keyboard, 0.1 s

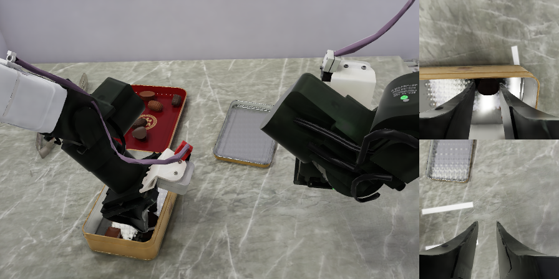R 151 377 352, 13 58 81, 99 -1 -15, 27. L -109 484 340, 56 82 -11, -19 0 -98, 39. Camera 516, -1 68 73, 100 2 0

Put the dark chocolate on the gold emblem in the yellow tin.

R> x1 L> a1 r9 s1 i2 l1 x1
